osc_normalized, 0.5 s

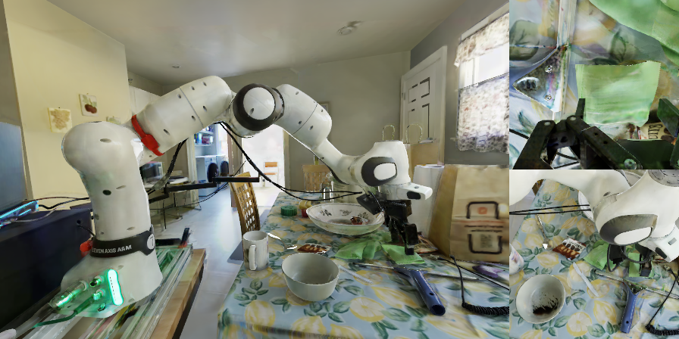R 781 119 41, 13 -3 -99, 22 98 0, 81. Camera 292 -484 377, 5 99 -9, 100 -5 -5

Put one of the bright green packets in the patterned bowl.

[0.007, -0.003, -0.077, 0.000, 0.000, 0.000, -0.83]
